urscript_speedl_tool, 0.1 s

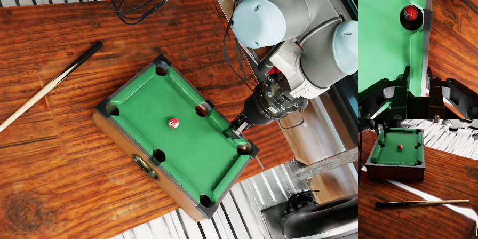R 431 682 348, 0 100 1, 61 -1 79, 30. Camera 762, 35 83 42, 92 -39 0

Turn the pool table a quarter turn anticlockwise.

speedl(in_tool([0.002, 0.011, -0.001, 0.01, 0.00, -0.08]), a=5)
rq_move(255)
